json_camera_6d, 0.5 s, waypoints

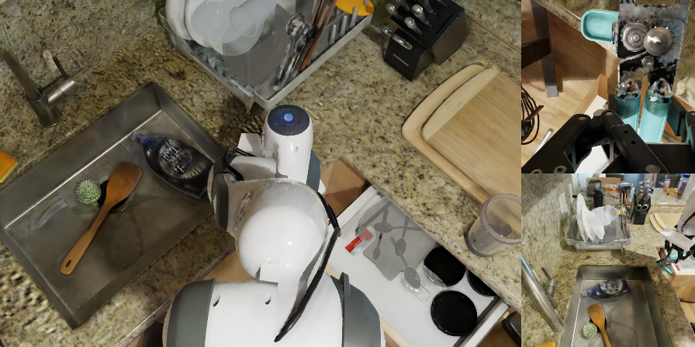R 51 63 1194, 2 44 90, 23 -88 42, 49. Camera 1319, 0 -44 -90
{"arm": {"position": [0.051, 0.063, 1.194], "rotation": [-0.973, -0.198, 0.119, 0.230, -0.878, 0.420], "gripper": 0.049}}

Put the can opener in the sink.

{"arm": {"position": [-0.210, 0.079, 1.189], "rotation": [-0.920, 0.358, -0.159, -0.391, -0.825, 0.409], "gripper": 0.009}}
